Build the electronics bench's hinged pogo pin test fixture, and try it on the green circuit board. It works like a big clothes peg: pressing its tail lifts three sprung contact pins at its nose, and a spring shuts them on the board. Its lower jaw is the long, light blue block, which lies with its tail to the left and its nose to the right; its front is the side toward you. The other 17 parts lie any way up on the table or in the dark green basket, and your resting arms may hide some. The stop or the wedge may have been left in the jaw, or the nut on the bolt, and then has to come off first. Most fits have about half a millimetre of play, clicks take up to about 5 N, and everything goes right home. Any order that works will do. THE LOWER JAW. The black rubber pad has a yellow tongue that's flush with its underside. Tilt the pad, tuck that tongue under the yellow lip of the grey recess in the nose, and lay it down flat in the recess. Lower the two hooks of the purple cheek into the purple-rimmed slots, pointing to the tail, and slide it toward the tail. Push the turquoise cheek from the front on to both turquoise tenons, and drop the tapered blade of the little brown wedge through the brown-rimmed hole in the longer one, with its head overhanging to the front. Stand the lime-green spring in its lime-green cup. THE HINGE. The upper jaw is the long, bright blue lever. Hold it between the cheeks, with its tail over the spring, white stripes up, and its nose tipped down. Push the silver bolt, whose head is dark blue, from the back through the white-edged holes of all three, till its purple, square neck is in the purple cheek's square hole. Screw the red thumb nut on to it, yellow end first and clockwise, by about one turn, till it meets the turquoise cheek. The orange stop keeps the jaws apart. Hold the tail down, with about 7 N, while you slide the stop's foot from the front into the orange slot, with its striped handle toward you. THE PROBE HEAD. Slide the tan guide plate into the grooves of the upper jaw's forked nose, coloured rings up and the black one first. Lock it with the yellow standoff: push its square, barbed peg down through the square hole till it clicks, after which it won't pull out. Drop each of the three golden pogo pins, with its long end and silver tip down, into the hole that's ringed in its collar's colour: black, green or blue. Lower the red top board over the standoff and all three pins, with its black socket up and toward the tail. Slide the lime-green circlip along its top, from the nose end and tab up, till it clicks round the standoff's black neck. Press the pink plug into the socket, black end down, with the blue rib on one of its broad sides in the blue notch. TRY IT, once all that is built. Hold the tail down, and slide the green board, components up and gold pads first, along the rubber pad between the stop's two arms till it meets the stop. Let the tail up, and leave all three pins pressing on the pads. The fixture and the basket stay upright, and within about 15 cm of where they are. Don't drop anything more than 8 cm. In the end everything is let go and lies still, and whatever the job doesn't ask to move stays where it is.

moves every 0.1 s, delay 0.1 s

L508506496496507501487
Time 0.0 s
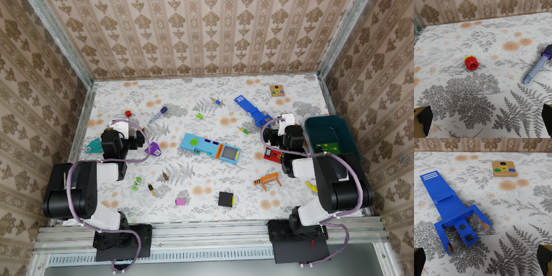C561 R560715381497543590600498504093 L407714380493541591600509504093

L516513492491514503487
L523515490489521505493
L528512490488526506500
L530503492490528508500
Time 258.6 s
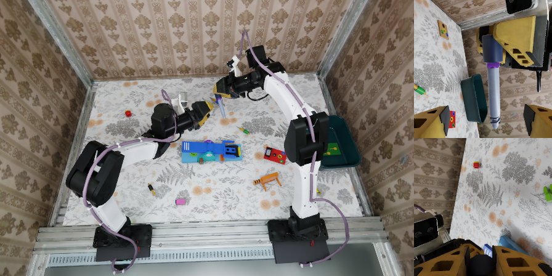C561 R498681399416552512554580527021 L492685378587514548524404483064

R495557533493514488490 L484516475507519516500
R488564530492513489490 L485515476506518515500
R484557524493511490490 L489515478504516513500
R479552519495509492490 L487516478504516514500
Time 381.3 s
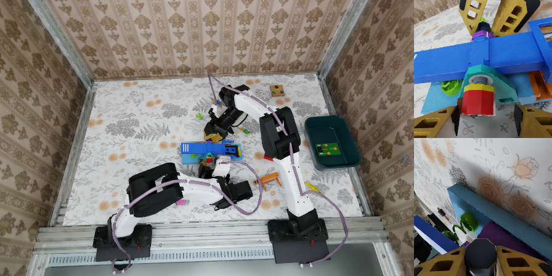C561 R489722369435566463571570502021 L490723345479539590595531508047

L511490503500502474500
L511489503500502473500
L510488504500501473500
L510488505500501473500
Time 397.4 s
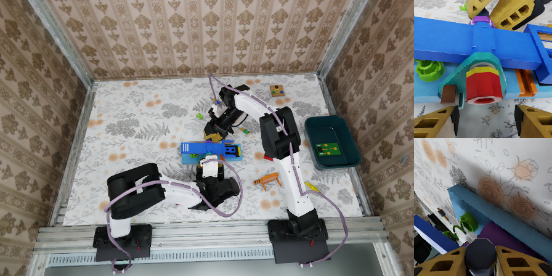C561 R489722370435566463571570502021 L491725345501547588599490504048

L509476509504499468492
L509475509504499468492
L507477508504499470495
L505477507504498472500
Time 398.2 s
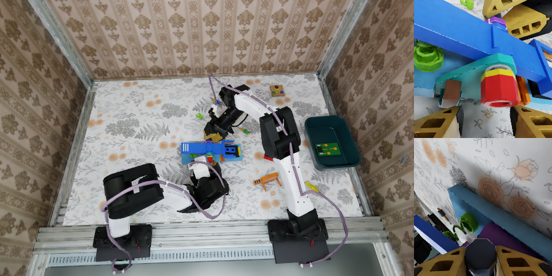C561 R489722370435566463571570502021 L490726345512543589592461506040

L503480509503499482500
L502480508503499485500
L502480508503499487500
L501481507503499488500
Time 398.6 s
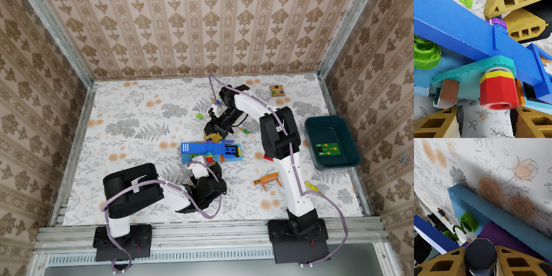C561 R489722370435566463571570502021 L490726346514542589589455507040

L501481507503499489500
L501481507503499489500
L501481507504499490500
L501482507504499491500
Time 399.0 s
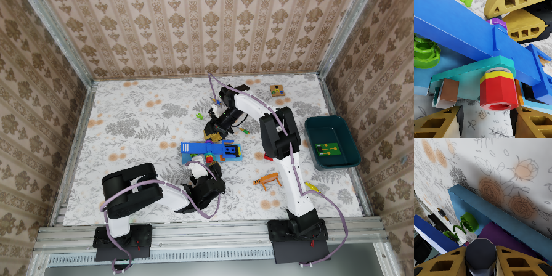C561 R489722370435566463571571502021 L490725346517542589587451506040

L502486506504499494500
L503493501502500497500
L503498498
L502500497
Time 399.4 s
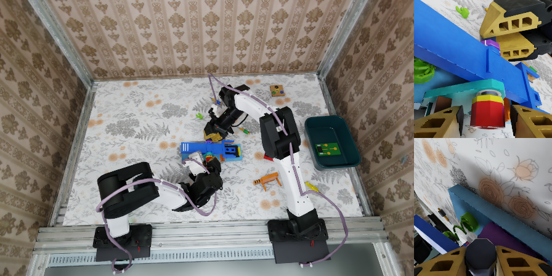C561 R489722370435566463571571502021 L490721348517538591583445507040

L502501497
L501501498
hold
hold
L501501499
L501501499
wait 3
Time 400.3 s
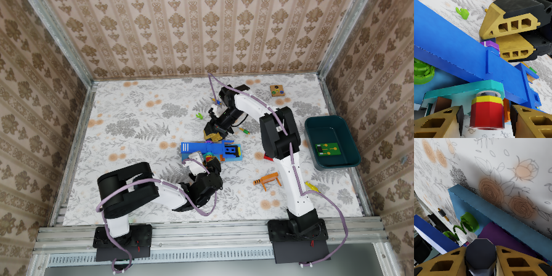C561 R489722370435566463571571502021 L490721348517538591584446507040

L504496500501501493500
L507492501502501486500
L507492501502501483500
L506495500501501482500
L504500499499501484500
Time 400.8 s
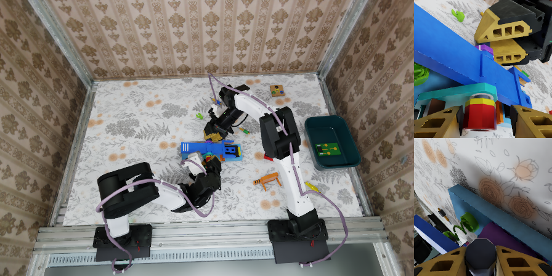C561 R489722370435566463571571502021 L491719349520533592579438505040

L502505499498501486500
L503506499498502486500
L504506500499502485500
L503509500498502487500
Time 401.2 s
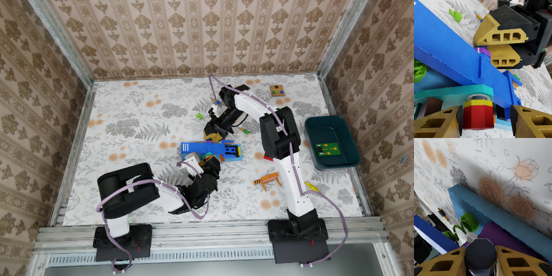C561 R489722370435566463571570502021 L490718348523530593572431504040

L502512499497502489500
L502512499497502491500
L503512499497502493500
L503512499497502495500
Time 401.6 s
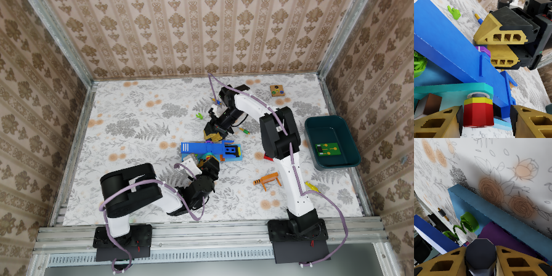C561 R489722370435566463571570502021 L490718348526528593567426504040

L503512499497502496500
L502511500497502497500
L502511500497502497500
L501510500498502498500
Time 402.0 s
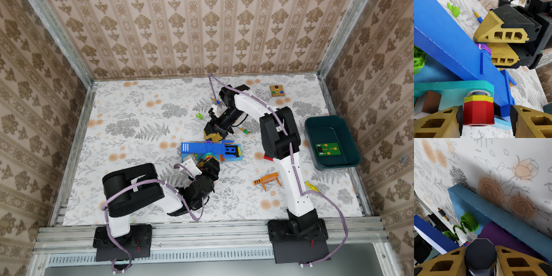C561 R489722370435566463571570502021 L491720347528528592565424504040

L500507500
L499503501
L499500502
L498499502
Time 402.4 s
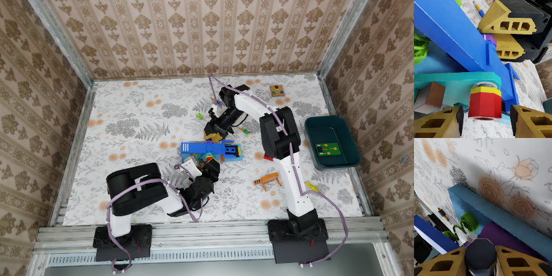C561 R489722370435566463571570502021 L492721347529529591564423504040

hold
hold
hold
L500500500500500501471
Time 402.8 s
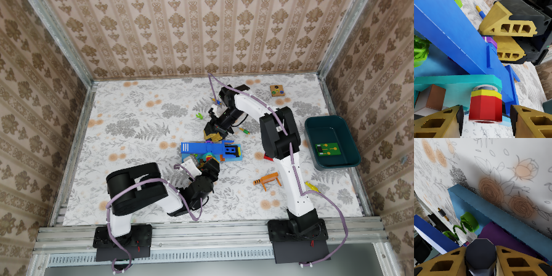C561 R489722370435566463571570502021 L491721347529529591564423504040

L500500500500500501471
L500500500500500501485
L500500500500499501487
L499500500500499501487
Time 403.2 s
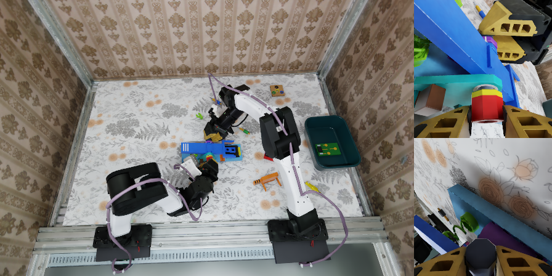C561 R489722370435566463571570502021 L491721347529529591564423504025

L500500500500499501487
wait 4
L502505497497505504490
L503510495493510507490
L503509494492512508490
L502509494491513508490
L495512496492511511490
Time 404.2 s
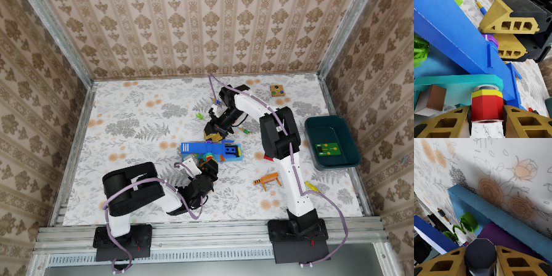C561 R489722370435567463571570502021 L491721347531533589567426505025

L488514497492508514490
L488514496493507518490
L489514496494505521490
L490512496496504523490
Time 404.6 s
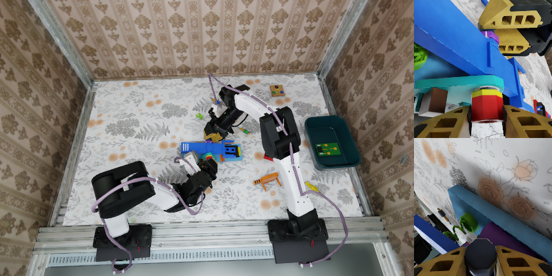C561 R489722370435566463571570502021 L491721347533540586572431504025

L490511496496503524490
L489511495497502525490
L489510495497502525490
L488510496497501526490
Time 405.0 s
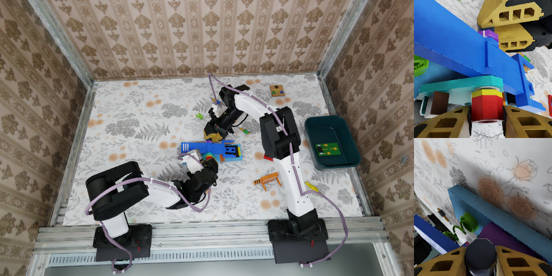C561 R489722370435566463571570502021 L491722348527546584582443505025

L487509496497501526490
L487508496497501527490
L487508495497502527490
L487507496498502527490
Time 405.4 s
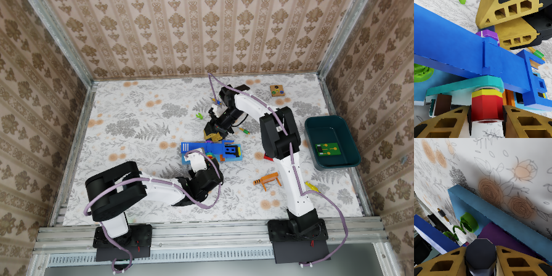C561 R489722370435566463571570502021 L490722348518552583591459506025

L486507497498501527490
L486506497499500528490
L486506497499500529490
L485506497500500529490
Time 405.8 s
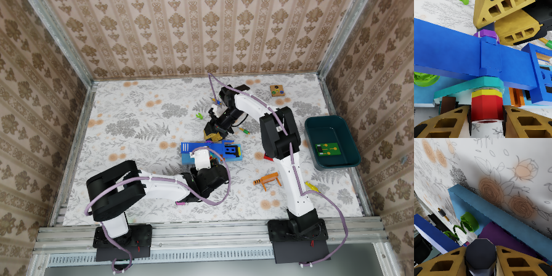C561 R489722370435566463571571502021 L490721347509557582597476505025

L486505497500500529490
L486504497500500529490
L486503497500500529490
L486502497500501529490
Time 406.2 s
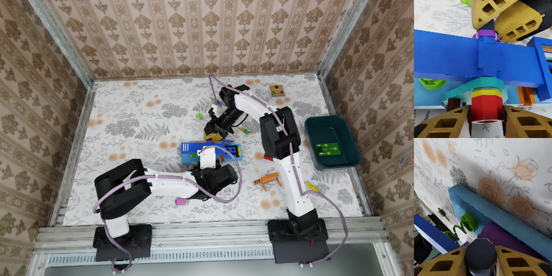C561 R489722370435566463571570502021 L490721347498559581600496506025

L486502497501501529490
L486501497501501530490
L486500498501501530490
L486499498500501530490
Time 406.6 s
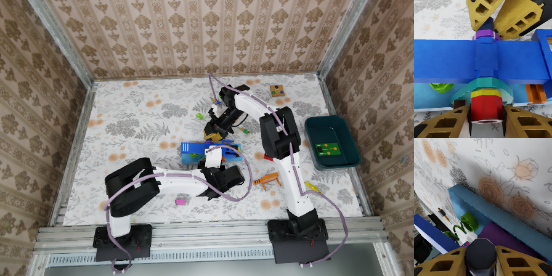C561 R489722370435566463571570502021 L490721348487558580599515505025

L487499498500501529490
L487498498500501529490
L487498498500501529490
L487497498500501528490
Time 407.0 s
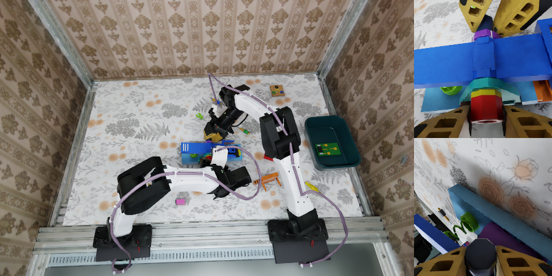C561 R489722370435566463571570502021 L489721348476556579594535504025

L488497498501502528490
L488496498501501527490
L489495498501501527490
L491496498501501524490
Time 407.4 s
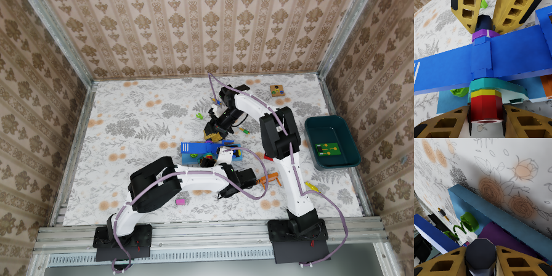C561 R489722370435566463571570502021 L489721348466552579585552503025

L494497499501501522490
L494497499501501517490
L495497499501501517490
L496497499502501518490
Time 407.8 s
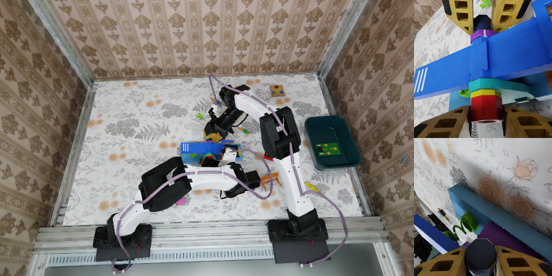C561 R489722370435566463571570502021 L489721348459548578577563502025

L498499500502501517490
L500500500503501515490
L501499500502501510490
L501500500502501507490
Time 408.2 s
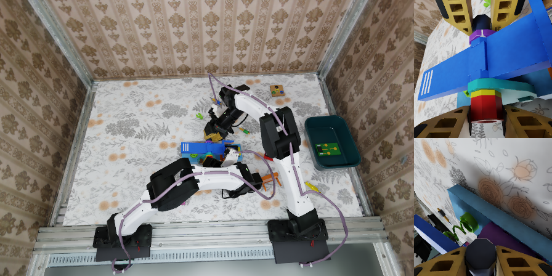C561 R489722370435567463571570502021 L489721348453543578569572502025

L500500500502502505490
L501500500503502504490
L501500500503502504490
L500500500501501502523
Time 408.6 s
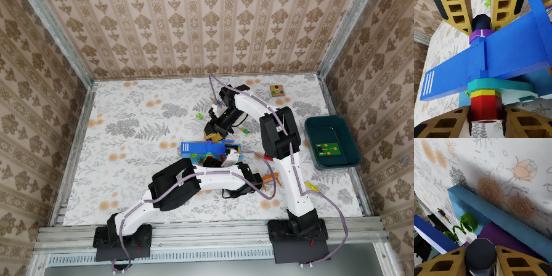C561 R489722370435566463571570502021 L489721348453542578568573502025

L500500500499499500523
L500500499498499499509
L499501499498499499493
L498502498498499500495
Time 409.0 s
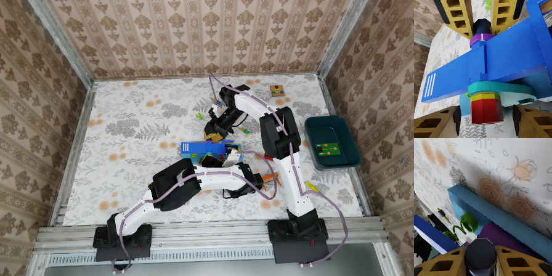C561 R489722370435566463571570502021 L490720348454541578569573502041

L497502498
L497502498
L497502498
L503505498499499493500
L509507498501499485500
L509506498502500481500
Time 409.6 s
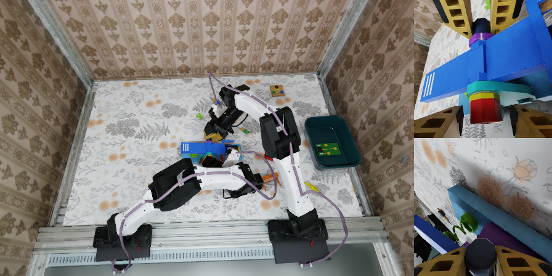C561 R489722370435566463571570502021 L490722348454543578570571502040

L508501497503500479500
L511495498503501477500
L513492498503501476500
L512491498503501477500
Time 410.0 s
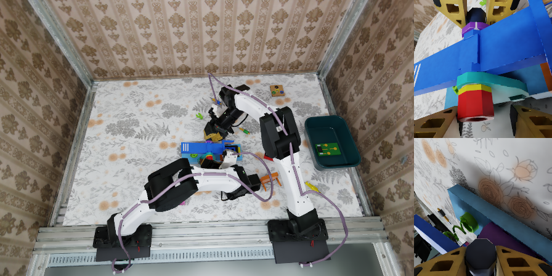C561 R489722370435566463571570502021 L490724347460546579579561505040

L512491498503502478500
L512490499503502478500
L512490499503502478500
L513489500504502478500
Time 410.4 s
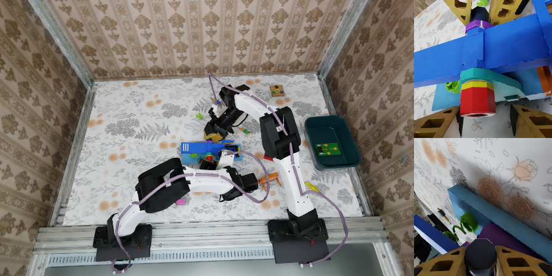C561 R489722370435566463571570502021 L490724347468550580588547507040

L512489500504503478500
L511489500504503478500
L512488501504502478500
L513487502504502478500
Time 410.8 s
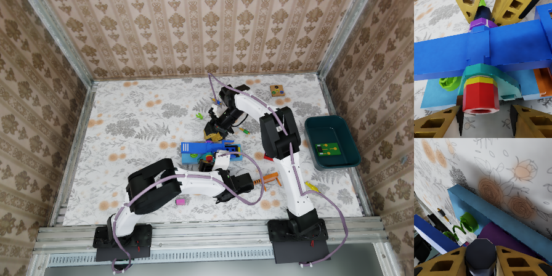C561 R489722370435566463571570502021 L490724346476552582594533507040

L513487503504502478500
L511487503504502478500
L511486503505502477500
L511485504505501477500
